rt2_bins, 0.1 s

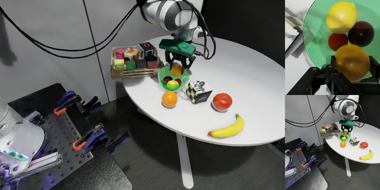R 668 -69 83, 3 -1 -100, -24 97 -1, 57. Camera 155 -388 493, 47 53 -71, 75 -66 0

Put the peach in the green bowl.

0 127 128 126 128 129 128 205
